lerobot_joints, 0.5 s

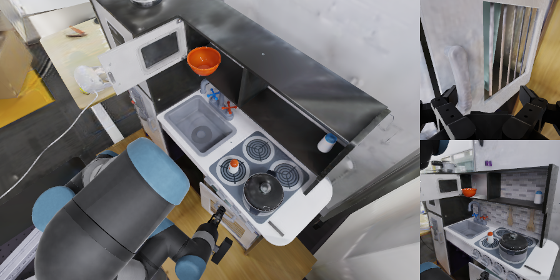R joints -260 -52 143 -167 -46 -7, 353 -245 368, 65 30 -70, -71 -7 -70, 84. Camera 176 -404 1313, 35 38 -85, 74 -68 0
{"j1.pos": -260.0, "j2.pos": -51.6, "j3.pos": 143.4, "j4.pos": -167.1, "j5.pos": -46.0, "j6.pos": -7.2, "grip.pos": 99}

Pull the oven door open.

{"j1.pos": -268.9, "j2.pos": -55.9, "j3.pos": 136.2, "j4.pos": -144.4, "j5.pos": -52.8, "j6.pos": -43.3, "grip.pos": 99}
